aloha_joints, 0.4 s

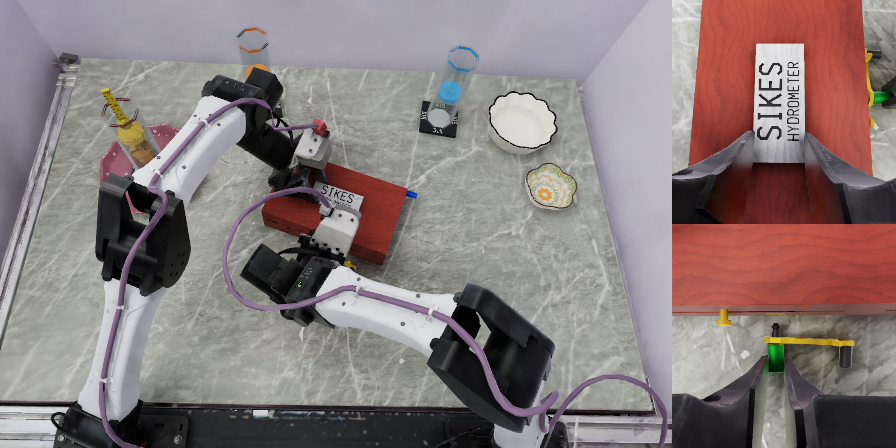R joints 60 117 76 -34 48 73, 295 -1 32, 73 -22 -65, -33 -94 -5, 11. L joints -21 143 128 -73 59 87, 414 12 82, -28 -81 -51, -95 33 0, 38. Camera 11 12 851, 40 -4 -92, 1 -100 5
[-0.360, 2.493, 2.232, -1.267, 1.038, 1.516, 0.43, 1.048, 2.044, 1.335, -0.601, 0.832, 1.280, 0.13]

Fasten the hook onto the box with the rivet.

[-0.360, 2.494, 2.233, -1.267, 1.038, 1.517, 0.25, 1.035, 2.041, 1.337, -0.589, 0.833, 1.272, 0.00]
